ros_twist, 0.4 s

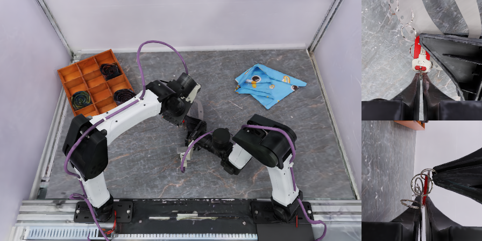R 319 21 94, 56 82 -7, 9 2 100, 7. L 293 48 122, 33 -18 -93, -51 -86 -2, 2. Camera -164 2 955, 49 4 -87, 1 -100 -4

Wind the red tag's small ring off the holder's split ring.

right_twist: {linear: {x: 0.000, y: 0.000, z: 0.003}, angular: {x: -0.02, y: -0.04, z: 0.01}}
right_gripper: {position: 0.000}
left_twist: {linear: {x: 0.001, y: -0.002, z: 0.000}, angular: {x: 0.03, y: 0.04, z: -0.01}}
left_gripper: {position: 0.000}
